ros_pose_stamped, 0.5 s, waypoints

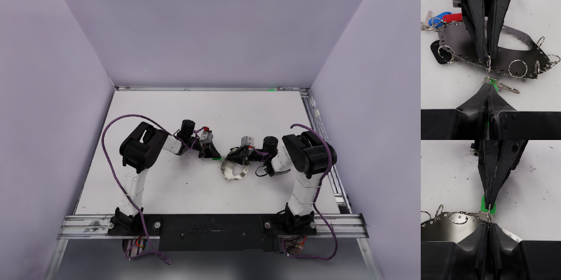R 289 -83 40, 15 98 -14, 99 -15 3, 2. L 300 -33 33, -27 -95 -15, -96 25 12, 2. Camera -110 11 854, 52 -1 -86, -1 -100 0
right_pose: {position: {x: 0.2892, y: -0.0826, z: 0.0402}, orientation: {x: -0.564, y: -0.500, z: -0.504, w: 0.422}}
right_gripper: {position: 0.0020}
left_pose: {position: {x: 0.3001, y: -0.0327, z: 0.0329}, orientation: {x: 0.494, y: -0.574, z: 0.360, w: 0.545}}
left_gripper: {position: 0.0019}

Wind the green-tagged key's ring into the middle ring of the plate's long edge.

right_pose: {position: {x: 0.2916, y: -0.0760, z: 0.0381}, orientation: {x: -0.565, y: -0.499, z: -0.503, w: 0.423}}
right_gripper: {position: 0.0000}
left_pose: {position: {x: 0.3016, y: -0.0321, z: 0.0334}, orientation: {x: 0.489, y: -0.577, z: 0.361, w: 0.545}}
left_gripper: {position: 0.0000}
